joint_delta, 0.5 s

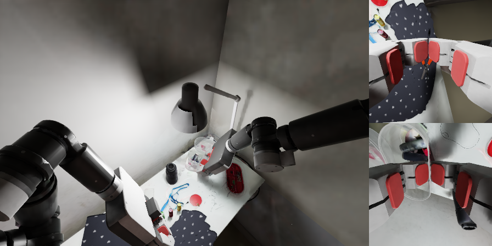R joints -7 92 129 69 85 -20 20, 488 -89 49, 25 29 -92, -88 47 -9, 6. L joints -112 -115 155 -125 -38 131 -37, 183 36 165, -17 -38 -91, -88 -36 31, 7. Torso joints 118. Base. Camera 77 -1 757, 69 -2 -72, -1 -100 1

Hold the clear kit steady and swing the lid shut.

R514533468501495510566499 L500500500500500500500499 B500500500
